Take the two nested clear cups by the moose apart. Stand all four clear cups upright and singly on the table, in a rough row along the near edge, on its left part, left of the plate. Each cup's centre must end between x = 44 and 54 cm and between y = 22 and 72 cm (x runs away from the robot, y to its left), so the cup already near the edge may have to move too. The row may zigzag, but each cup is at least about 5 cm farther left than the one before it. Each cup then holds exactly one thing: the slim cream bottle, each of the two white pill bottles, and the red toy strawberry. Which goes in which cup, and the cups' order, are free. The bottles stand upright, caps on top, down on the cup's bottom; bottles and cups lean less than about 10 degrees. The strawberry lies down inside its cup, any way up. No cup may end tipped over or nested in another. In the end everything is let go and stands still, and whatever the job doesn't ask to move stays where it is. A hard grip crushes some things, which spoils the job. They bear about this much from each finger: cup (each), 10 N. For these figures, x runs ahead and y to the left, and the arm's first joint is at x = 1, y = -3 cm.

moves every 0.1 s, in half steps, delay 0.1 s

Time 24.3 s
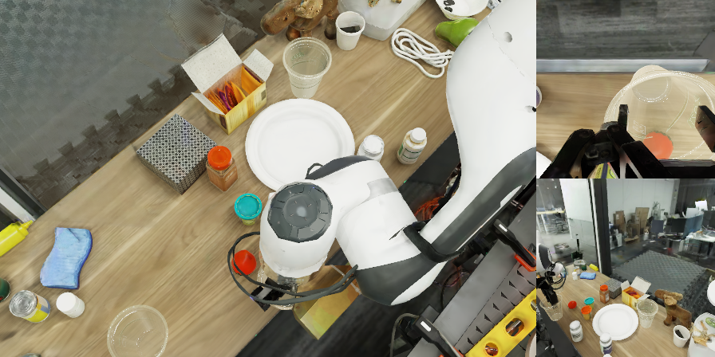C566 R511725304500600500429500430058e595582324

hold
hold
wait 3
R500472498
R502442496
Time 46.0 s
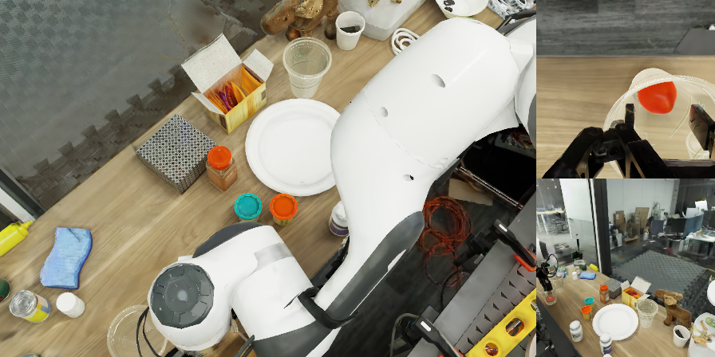C566 R480731282500600499429500430048e571599318

R504494502
R504496500
R504496500
R504496500
R504496500
R504496500
R504496500
R504496500
R504496500
R504496502
R506496502
R506498502
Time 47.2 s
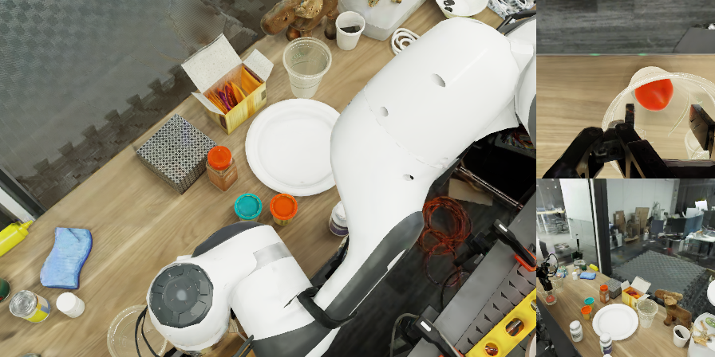C566 R479730282500600499429500430047e571599318

R506498502
R504500502
hold
hold
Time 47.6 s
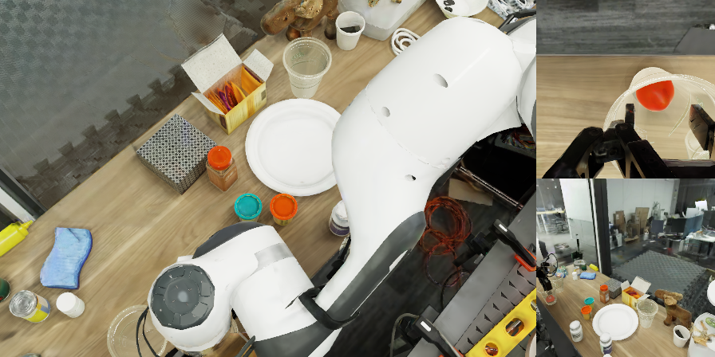C566 R480730282500600500429500429047e571598317

R502466502
R502430502
R509396520
R517378539
R535398583
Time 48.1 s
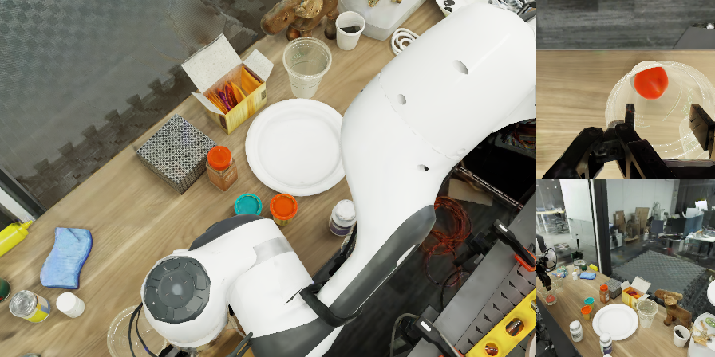C566 R479724282500600500429500429047e573595317

R550426616
R560456638498500498511
R563472644496500498511
R558484640496500500508
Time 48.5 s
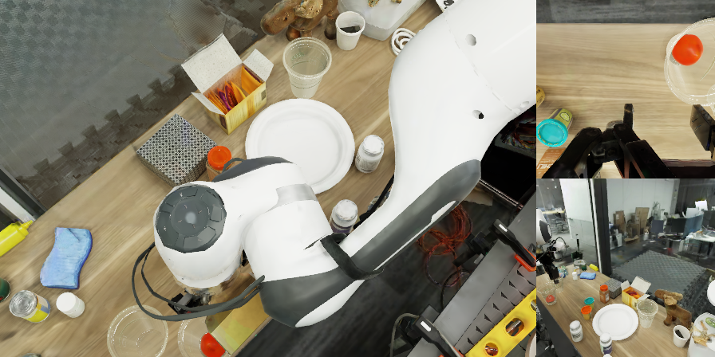C566 R485709301500600502429501429054e586585320

R552488636
R548490633
R544492631494498504500
R540492631494498504500
